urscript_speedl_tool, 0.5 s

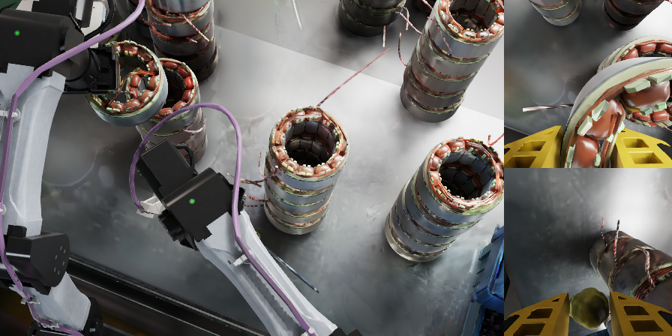R -43 892 289, 14 94 30, 32 -33 89, 25. L -235 794 474, -1 94 35, 100 0 1, 29. Camera 1100, 0 92 38, 100 0 0

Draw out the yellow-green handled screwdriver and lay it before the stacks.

speedl(in_tool([-0.010, -0.038, 0.114, 0.18, -0.36, -0.22]), a=5) # right
rq_move(255) # right
speedl(in_tool([0.047, 0.069, 0.043, -0.03, -0.05, 0.08]), a=5) # left
rq_move(255) # left
